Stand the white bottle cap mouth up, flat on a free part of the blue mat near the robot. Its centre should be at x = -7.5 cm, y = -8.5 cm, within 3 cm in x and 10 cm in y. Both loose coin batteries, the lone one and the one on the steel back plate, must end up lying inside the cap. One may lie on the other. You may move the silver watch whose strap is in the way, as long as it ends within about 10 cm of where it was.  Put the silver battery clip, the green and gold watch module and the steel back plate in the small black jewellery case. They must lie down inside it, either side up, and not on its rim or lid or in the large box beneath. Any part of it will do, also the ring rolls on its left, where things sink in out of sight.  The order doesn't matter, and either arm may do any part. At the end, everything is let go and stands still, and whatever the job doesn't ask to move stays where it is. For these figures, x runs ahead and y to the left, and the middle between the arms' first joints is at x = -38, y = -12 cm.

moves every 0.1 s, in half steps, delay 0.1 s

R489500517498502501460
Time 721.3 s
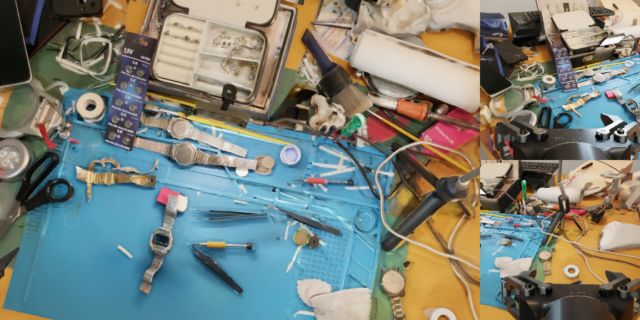C577 R572662215503559581600502495103e528615075 L423662268549556566581500441104e387629128

R476502536494502500460
R459496554494500500460e554528522
R455494562494500500466e577524529
R454496558492500501478
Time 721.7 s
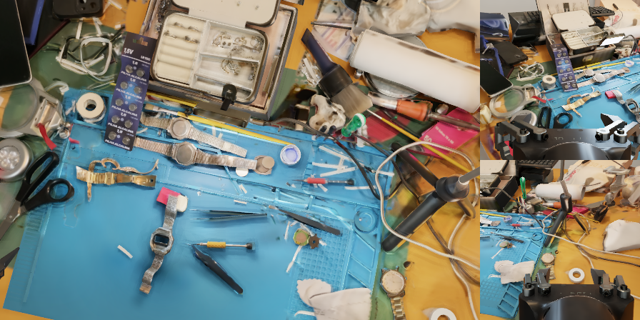C577 R567663223505563577600502492052e540617080 L423662268549556566581500441104e387629128

R455496560492500501489
R452502557489498499500
R452502557491500499500
R452500558491500499500e639492615
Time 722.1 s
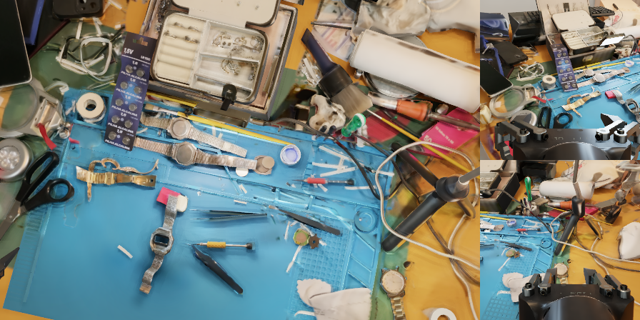C577 R559663235507568573599502489041e570614092 L423662268549556566581500441104e387629128

R453500560491500499500e621502632
R460498562490500497500
R458500563491500499500
R457498565492500501500e546528641
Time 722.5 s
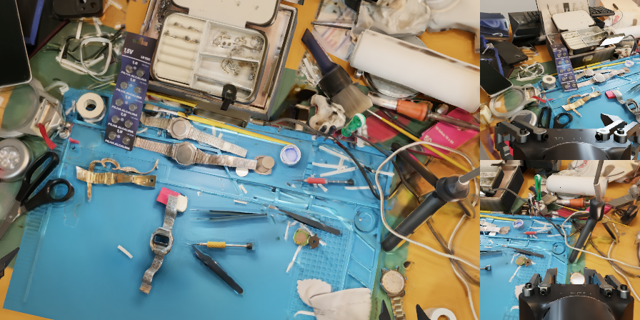C577 R551664245508574567599501487041e588617114 L423662268549556566581500441104e387629128

R459502565490500501500e533524639
R461500566491500499500
R459504565491502499500
R457506561490502501500e493522623
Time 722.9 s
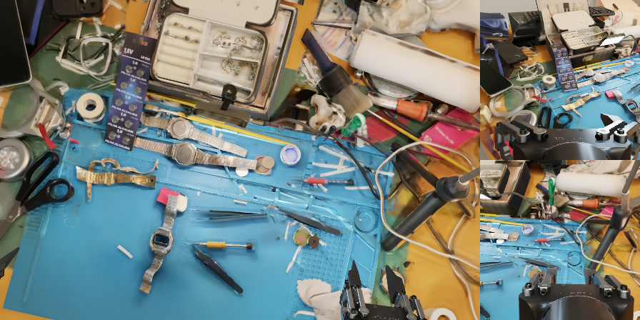C577 R542665257508579561599501486041e592624141 L423662268549556566581500441104e387629128

R460508562488500502500e489512618
R464508563489502499500
R461510560487502500500
R458514557485500501500e476496603
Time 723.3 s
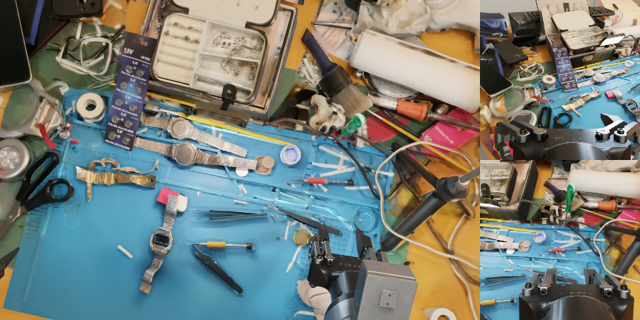C577 R533667269508584554599501485041e588628164 L423662268549556566581500441104e387629128

R462512562487502500500e482480603
R466512560489502499500
R468516555490502501500
R476520546490502501500e488466572
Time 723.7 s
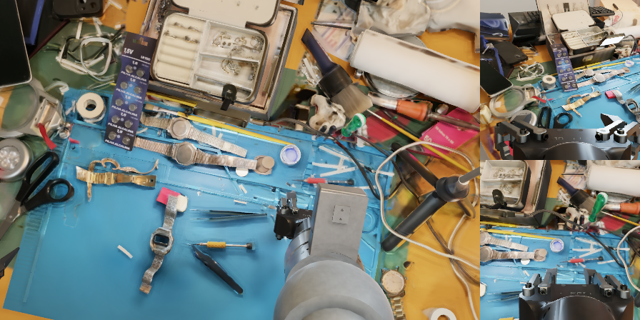C577 R523670280506589546599501485041e583626184 L423662268549556566581500441104e387629128

R482520540491502499500e493462561
R488514534495502498500
R489510523
R494514515496502501500e506468525
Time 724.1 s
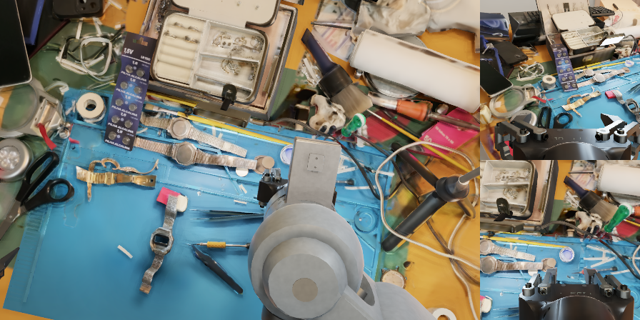C577 R519673288507591541599500484041e580621195 L423662268549556566581500441104e387629128

R498516513e517456524
R506512513
R505514509
R502512506e511468515
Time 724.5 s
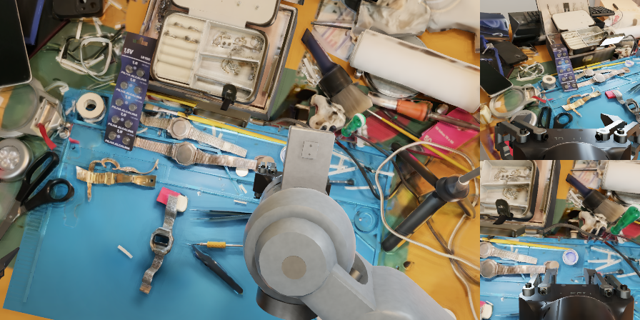C577 R519676290507591540599500483041e581615199 L423662268549556566581500441104e387629128

R500512506e513458521
R506508511
R504508507
R503506501e506476511
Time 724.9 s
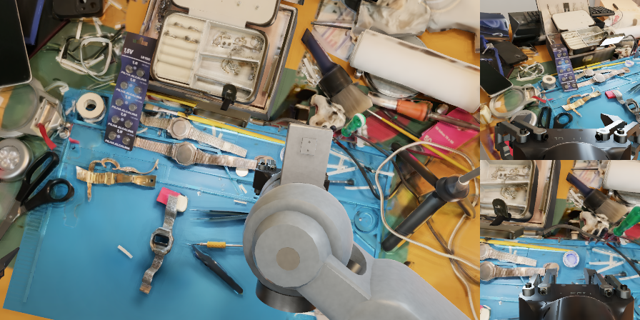C577 R519678291507591540599500483041e583611201 L423662268549556566581500441104e387629128

Re506476511
R505498502
hold
hold
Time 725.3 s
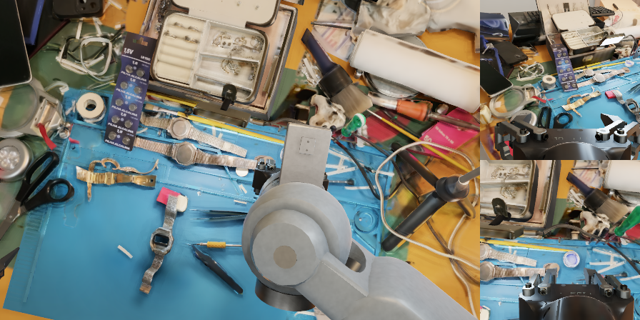C577 R518678291507591540599500484041e583609202 L423662268549556566581500441104e387629128

hold
R505512509
R512524517
R513534519e501476515
R505538515e499472522
R508530516
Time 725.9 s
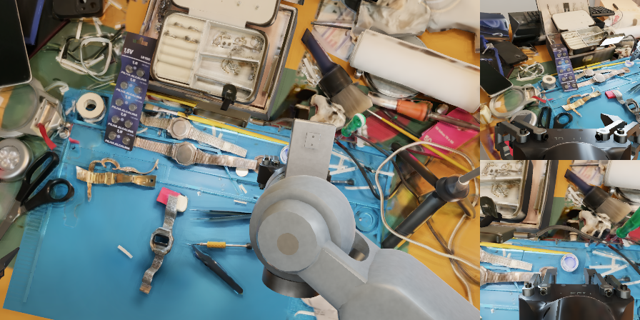C577 R520684294506592540599501483041e583608203 L423662268549556566581500441104e387629128

R505528515
R502524512
R500522506e496484514
R501516504e499478515
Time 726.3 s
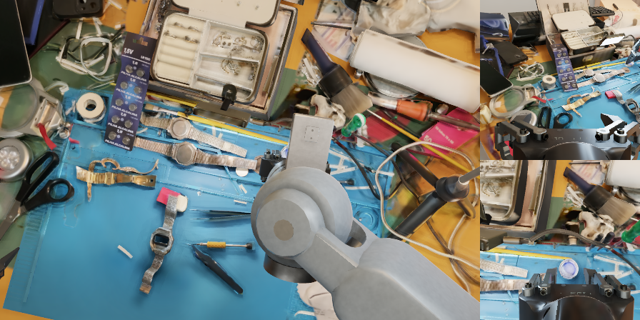C577 R521689297507591540599500483041e582606205 L423662268549556566581500441104e387629128

R504506507
R500504506
R497506503
R498504501
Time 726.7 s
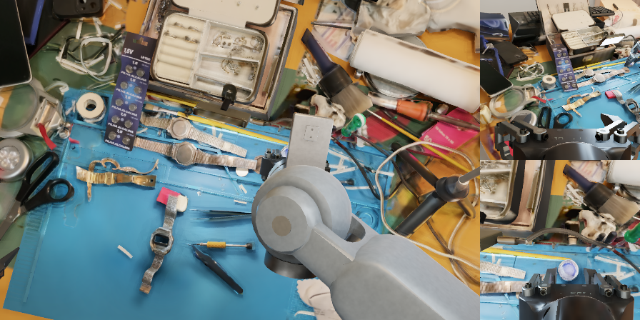C577 R521691298507591540599500483041e582604207 L423662268549556566581500441104e387629128

Re500488506
R499502498498500501483e500488506
R499502498497498499483
R500502500499498498488
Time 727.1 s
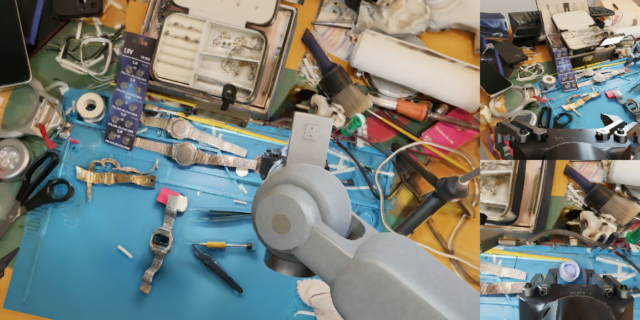C577 R521691298506591540599500483033e582603208 L423662268549556566581500441104e387629128

R502502499500500500494
R501502497500500500494
R499502498500500500494
R499502498500500500504
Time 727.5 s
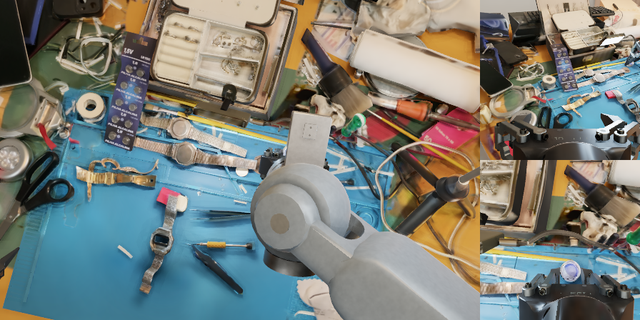C577 R521691298507591540599500484030e582603208 L423662268549556566581500441104e387629128

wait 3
R499500498
R499496498
R499492498
R500486500
R500478500e504476507
R500470500e507470508
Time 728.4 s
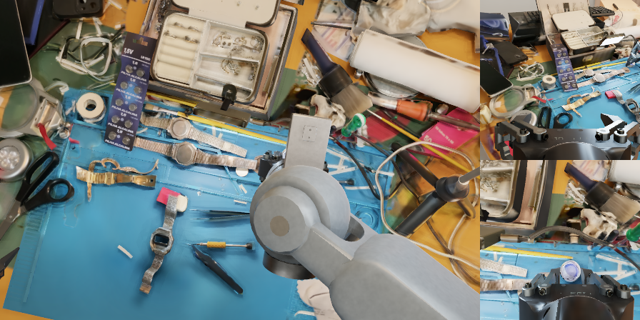C577 R520690297507592539599500484030e582602208 L423662268549556566581500441104e387629128

R500458500
R498456494
R497468499
R498480507
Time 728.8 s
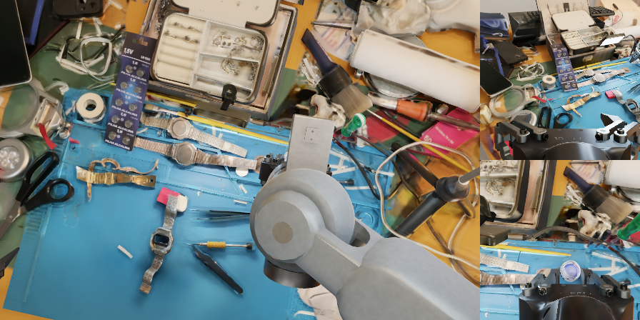C577 R520685295507592539599499484030e584598208 L423662268549556566581500441104e387629128

R501488508
R501490508
R501490508
R501490508
R500492506
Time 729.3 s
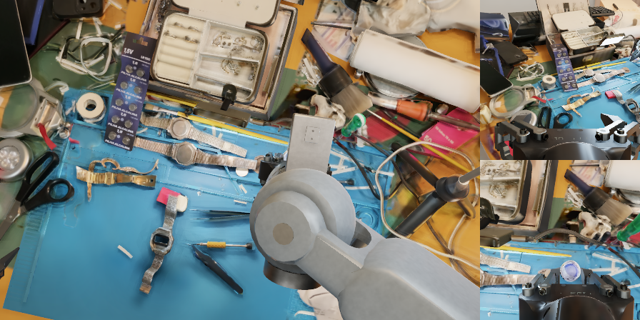C577 R520684295507592539599500484030e584597208 L423662268549556566581500441104e387629128

R499496503
R499498503
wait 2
R491494480500492500500
R482490460500486500500
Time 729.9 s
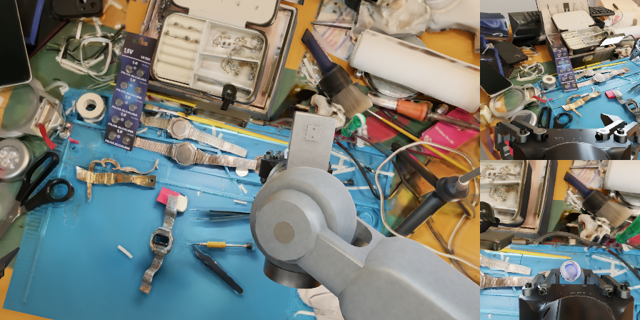C577 R520682295506591540599500485030e585597207 L423662268549556566581500441104e387629128

R474492441500480500500
R467494433498478501500
R468494431498478501500
R467494433500480500500
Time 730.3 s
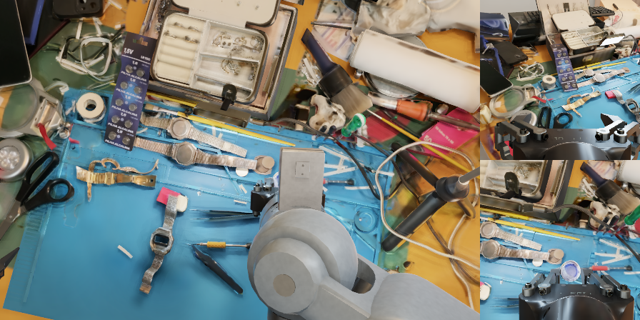C577 R515680283500591541600500499030e589595203 L423662268549556566581500441104e387629128

R467498429500480500500e516486484
R465502427498480501500e516486486
R480502454498488501500
R478504455500488500500
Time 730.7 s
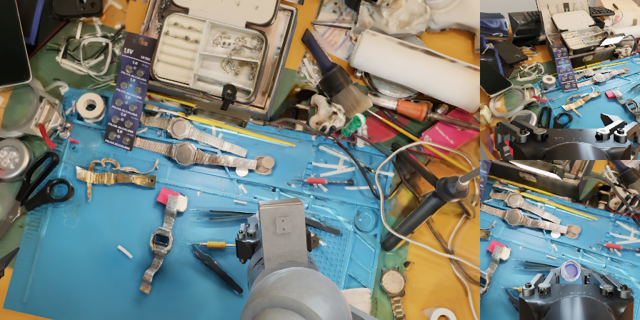C577 R509680272496592540600500510030e592594200 L423662268549556566581500441104e387629128

R476506443500484500500
R466510425498482501500
R479508450498490501500
R479510450498490501500e503492501
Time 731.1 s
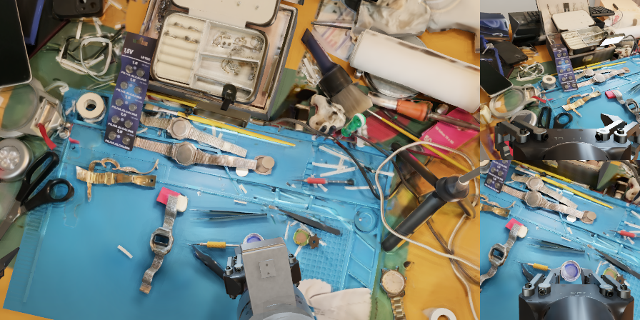C577 R505680261492591540598500519030e594594197 L423662268549556566581500441104e387629128

R478512442499488498500e504494499
R469512428497484499500
R478508453498490501500
R479512452498490501500
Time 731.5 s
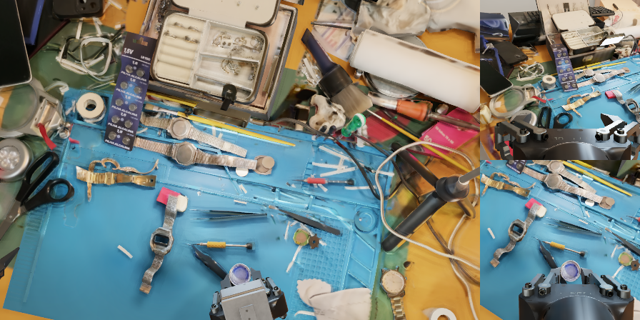C577 R500682250489591539596500528030e594594196 L423662268549556566581500441104e387629128

R478516442500488500500
R481516450498490501500
R488522466498494501500
R492528477498496501500
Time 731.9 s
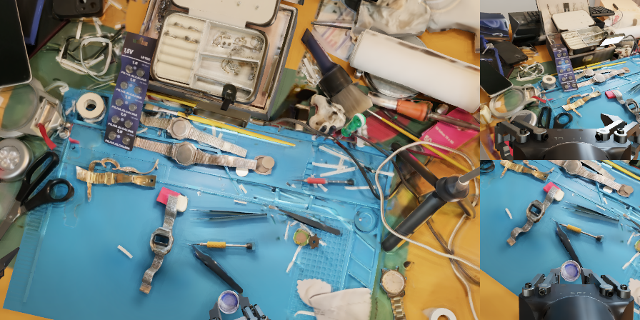C577 R497684243487591539594499534031e594596196 L423662268549556566581500441104e387629128

R492534477e494506506
R497528491e494502508
R501520496
R501516497
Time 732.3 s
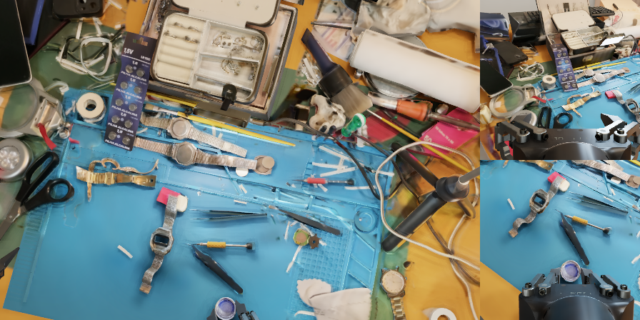C577 R496690240486591538594500535031e593597196 L423662268549556566581500441104e387629128

R499514496
R499510496
R498508494
R500508494
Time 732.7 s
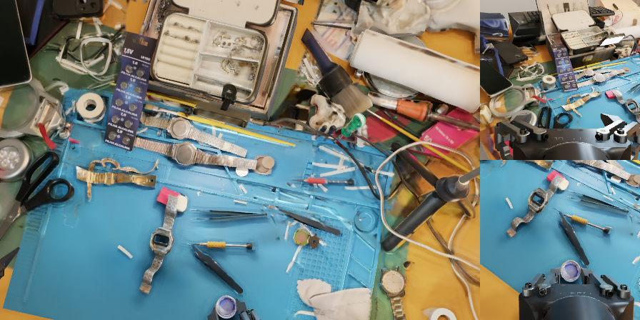C577 R496690241486591538594500535031e593598196 L423662268549556566581500441104e387629128

R500508494499498498514
R500508494499498498511
R501508491498500501507
R501508491
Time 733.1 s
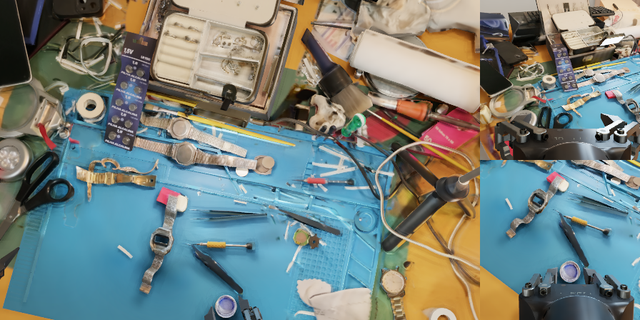C577 R496690241486591539594499535040e593598196 L423662268549556566581500441104e387629128

R501508491
R499506492
R499506492
R501506491
R501504491
R499502492
R499496492
R500492494
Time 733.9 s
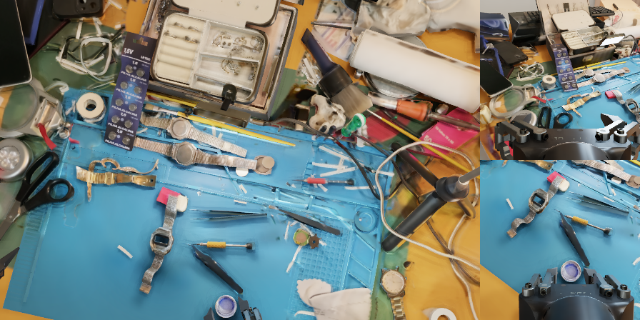C577 R495691240486591538594500535040e593597196 L423662268549556566581500441104e387629128

R501482497
R503472501e504478505
R503460503e506474504
R504456501
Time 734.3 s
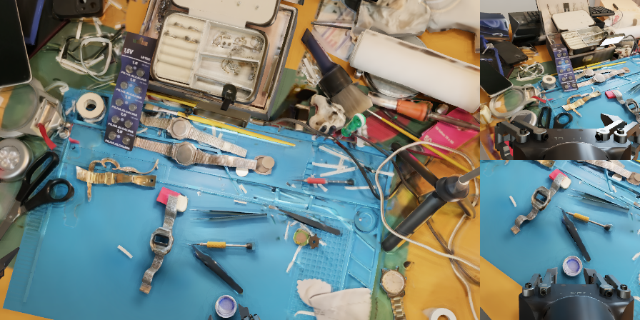C577 R496688238486592537594501535040e594596196 L423662268549556566581500441104e387629128

R503470501
R498484507
R500492506
R500492506
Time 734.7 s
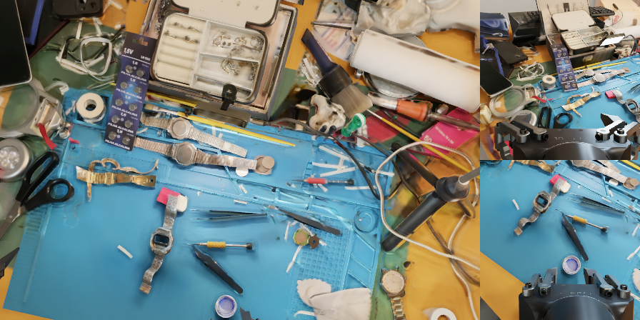C577 R496684237486592537594501535040e595593196 L423662268549556566581500441104e387629128

R500492506
R501494508
R500496506
R499496504
hold
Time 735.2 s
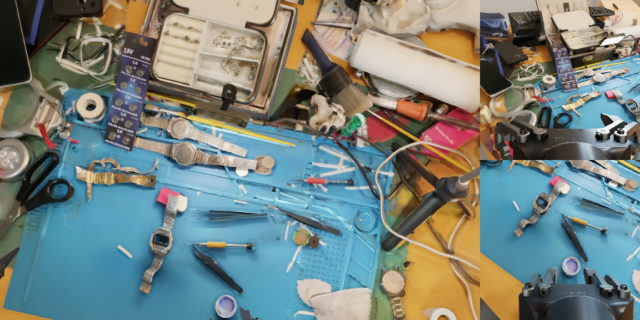C577 R496683238486592538594500535040e595593196 L423662268549556566581500441104e387629128

hold
hold
hold
R505496520500508500487
R508490537500516500487
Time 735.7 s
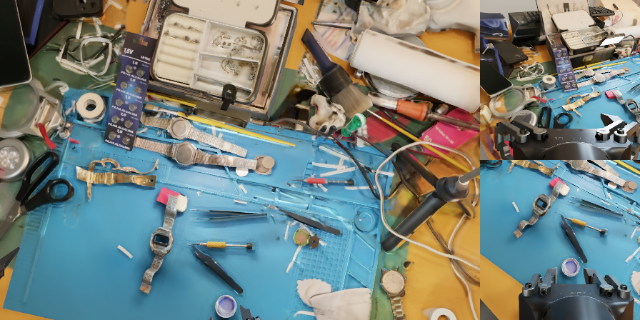C577 R496683239486592538594500534038e595593196 L423662268549556566581500441104e387629128

R512486561500524500491
R516486571500530500500
R512488555502522499500
R512492553502524499500
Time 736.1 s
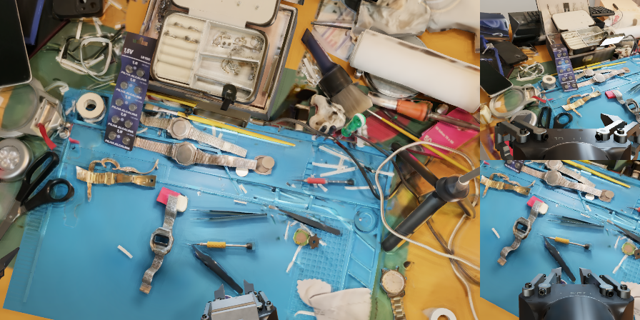C577 R499680251493592540599500517028e591593201 L423662268549556566581500441104e387629128

R515492563500532500500
R509494545500522500500
R510498541500522500500
R511498551500532500500
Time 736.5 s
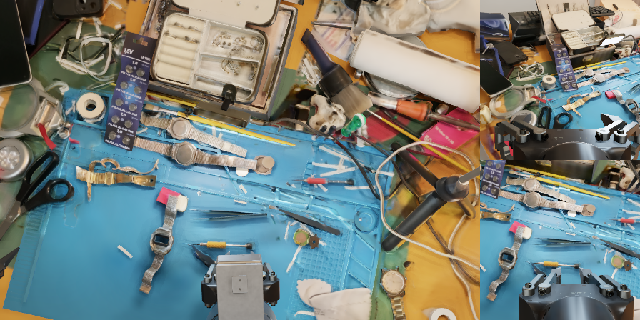C577 R501679260500592540600500501028e588594205 L423662268549556566581500441104e387629128

R512498566500538500500e464488544
R512500561500538500500e463480546
R519498563502538499500
R518500559500538500500
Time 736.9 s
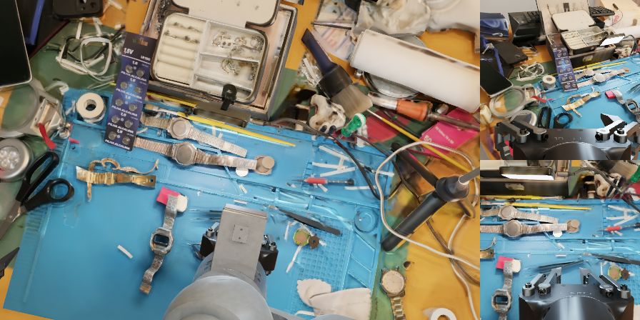C577 R503678272510592539597500475028e581592213 L423662268549556566581500441104e387629128

R516500560500538500500e459482539
R514502559500538500500e455472543
R518504559501534497500
R519512549501528497500
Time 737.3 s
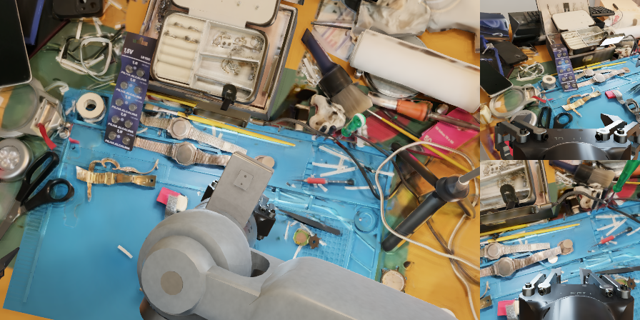C577 R506678283520592535587500450028e573590220 L423662268549556566581500441104e387629128

R515514537500522500500
R510510522498514501500e481474519
R507512515500508500500e485468518
R510512518
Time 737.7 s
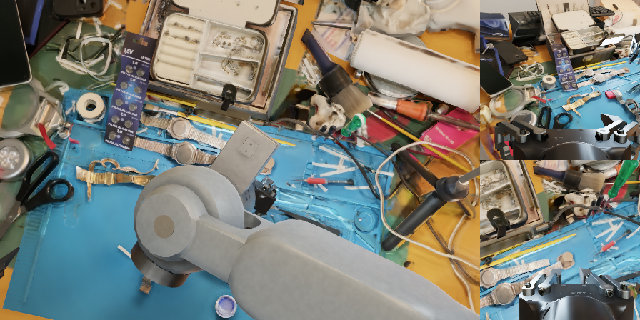C577 R508680290524592532580500439028e568589224 L423662268549556566581500441104e387629128

R508518510500504500500
R504516507
R504516505
R503516503500502500500e492494507
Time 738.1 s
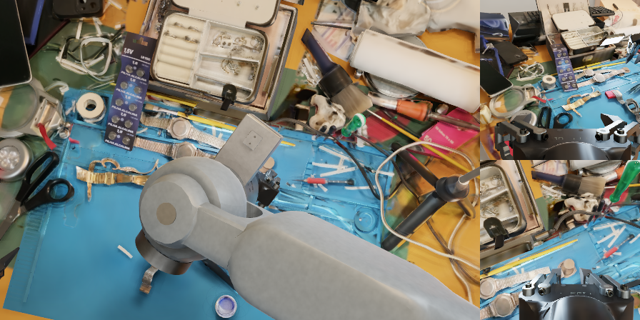C577 R510682293525591532578500438028e567588225 L423662268549556566581500441104e387629128

R503516503e490494508
R504508507499502498500
R504504505
hold
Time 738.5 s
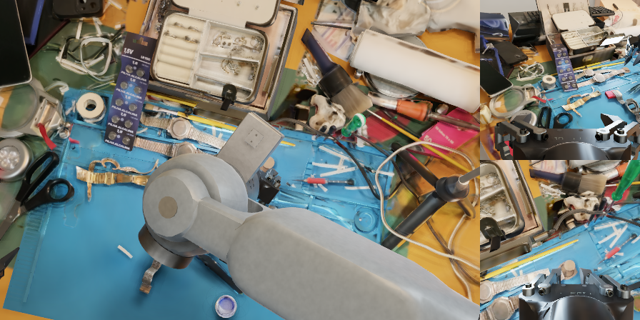C577 R510684293526591531578500437028e566587226 L423662268549556566581500441104e387629128

hold
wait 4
R506508506503502497500
R511514513508504493500
R510520509507504496500
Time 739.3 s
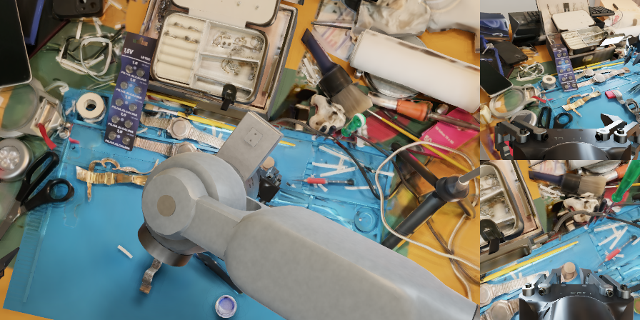C577 R511685295528590533577500436028e565588226 L423662268549556566581500441104e387629128

R503524503
R503520503
R501516504
R501512502
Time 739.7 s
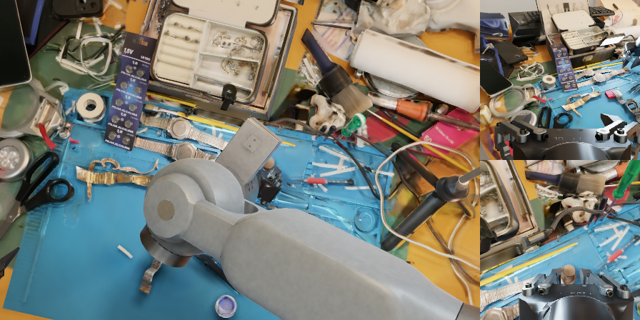C577 R512689295529590534576500435028e564590226 L423662268549556566581500441104e387629128

R501508502
R500504500
R500504500
R499504498500500500483
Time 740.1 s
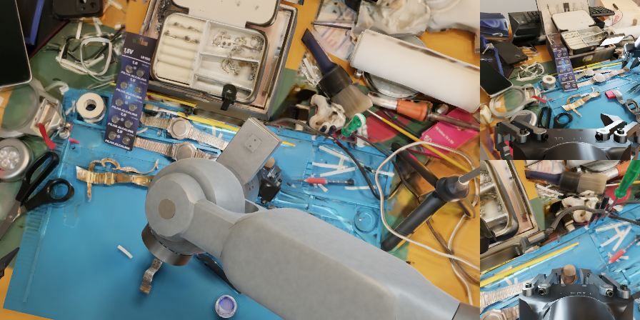C577 R512690296529589534576500435028e563590226 L423662268549556566581500441104e387629128

R499504498500500500483
R499504498500500500488
R499504498500500500493
R499504498500500500493
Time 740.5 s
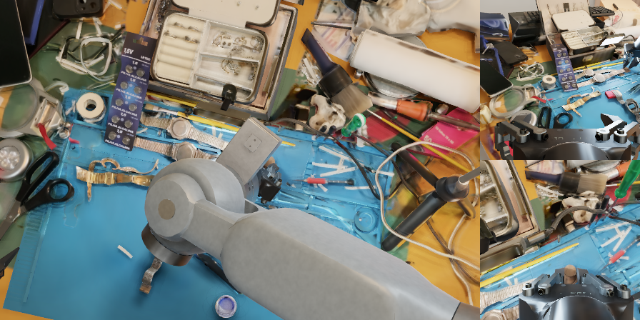C577 R512690296529589534576500435018e564590226 L423662268549556566581500441104e387629128

R499502498500500500493
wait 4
R499500498
R500496500
R500492500
R499486498
R499474498
R498464501
R493454498
R485450493
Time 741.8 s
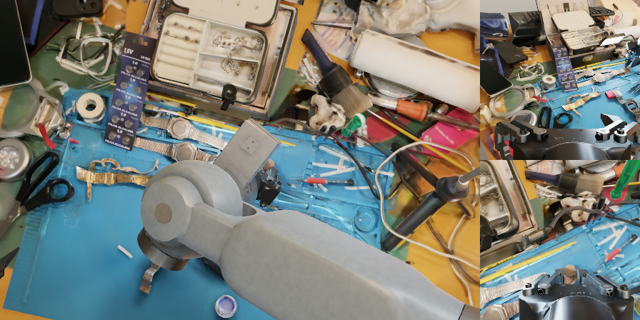C577 R512686294530590533576499435018e564588227 L423662268549556566581500441104e387629128

R489466498
R496482506
R502490506
R502490506
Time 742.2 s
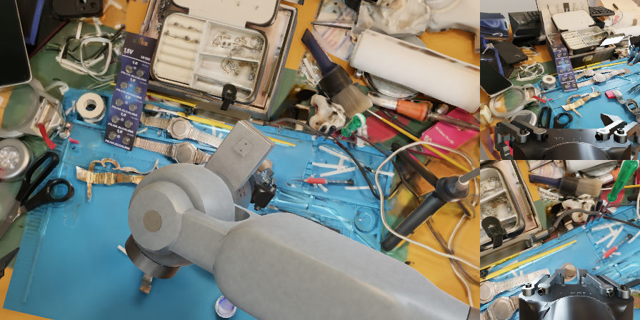C577 R510683293529589534576499435018e564586227 L423662268549556566581500441104e387629128

R502492506
R499494504
hold
hold
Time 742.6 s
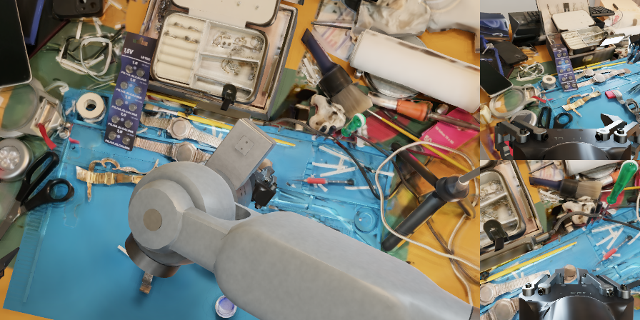C577 R510682293529589534576500435018e565586227 L423662268549556566581500441104e387629128

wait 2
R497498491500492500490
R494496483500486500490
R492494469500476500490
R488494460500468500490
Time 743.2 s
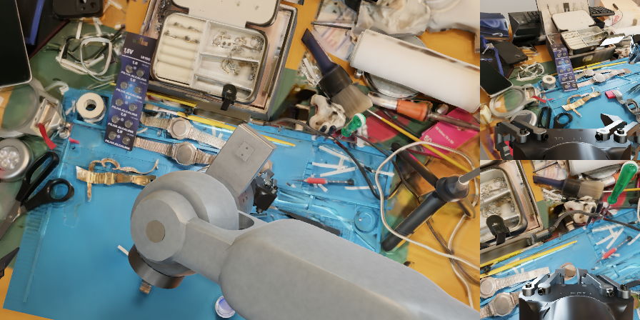C577 R509681291527589536580500440018e567584226 L423662268549556566581500441104e387629128

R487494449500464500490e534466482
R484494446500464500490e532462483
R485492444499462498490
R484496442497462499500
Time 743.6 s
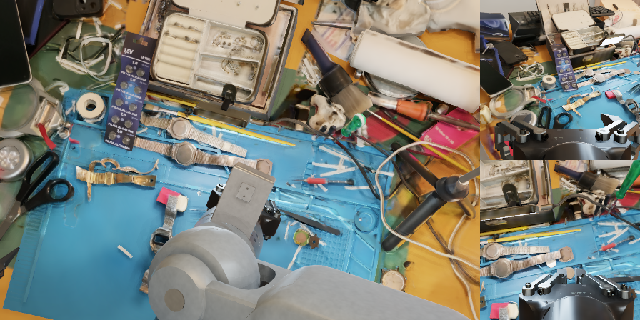C577 R506679281516589543594500465006e575578221 L423662268549556566581500441104e387629128

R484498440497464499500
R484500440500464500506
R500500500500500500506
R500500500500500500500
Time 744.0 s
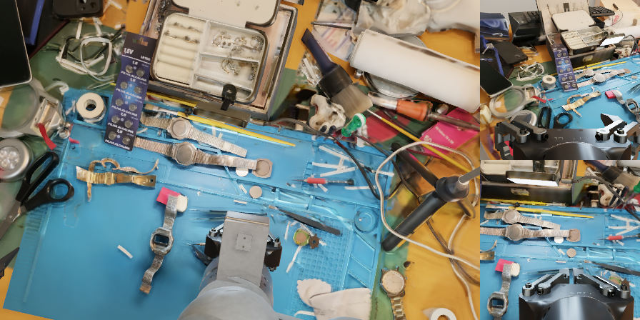C577 R505679272509589544598499480009e580575218 L423662268549556566581500441104e387629128

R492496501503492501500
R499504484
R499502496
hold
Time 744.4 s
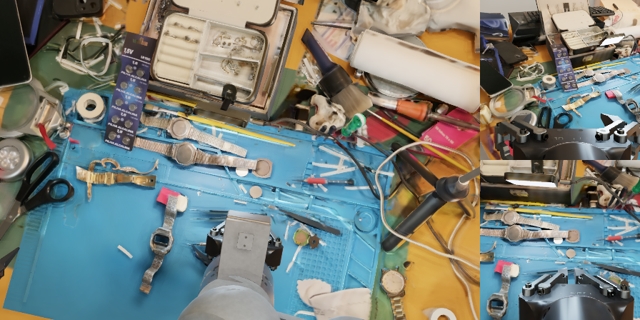C577 R504678273508589545599500483010e580575218 L423662268549556566581500441104e387629128

hold
R502508506496502501515
R503512514492506501515
R505514521490512501510
R504514524489512504500
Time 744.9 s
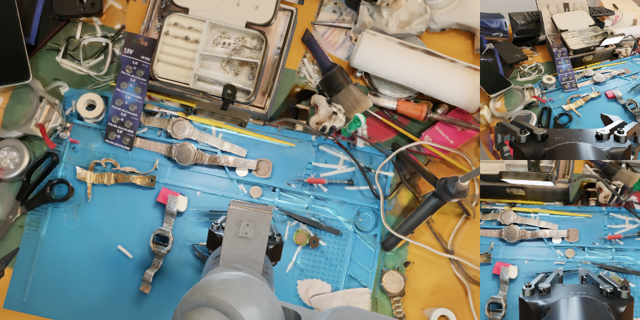C577 R504680274508591540598500480025e579575218 L423662268549556566581500441104e387629128

R505510515494508502500
R503508516496506501500
R499510511492506501500
R503508516492508501500
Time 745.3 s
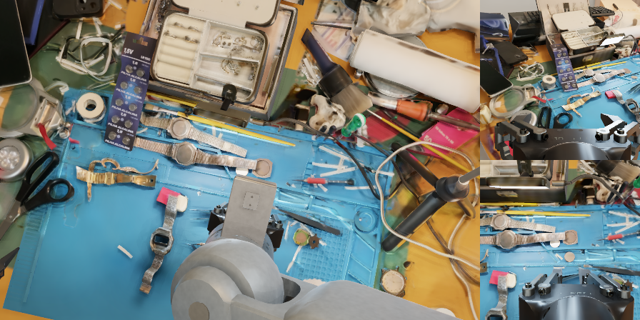C577 R505682277509593535597500474025e577577219 L423662268549556566581500441104e387629128

R502506512496504501500
R503508509496504501500
R503510508494506502500e497524499
R502508512494506502500e497526499
